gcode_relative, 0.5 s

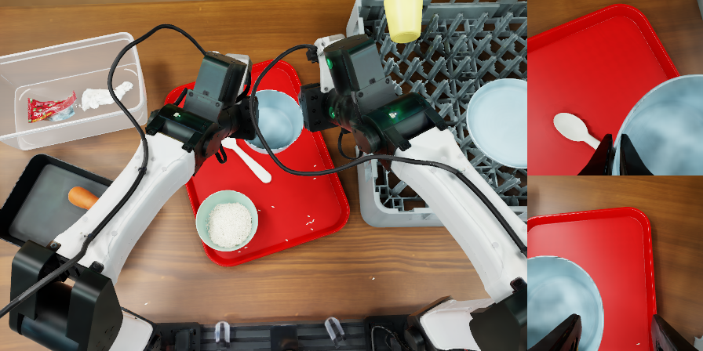R 387 -66 223, 57 29 -77, 27 -95 -16, 45. L 392 61 171, 53 -25 -81, -22 -96 15, 7. Camera 40 23 891, 30 0 -95, -3 -100 -1

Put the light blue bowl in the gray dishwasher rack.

T1 G91 G1 X5.1 Y2.8 Z-29.9 A-0.7 B0.5 C-0.2 S45.9
T2 G91 G1 X0.3 Y-0.1 Z0.4 A0.1 B-0.1 C-0.1 S0.0
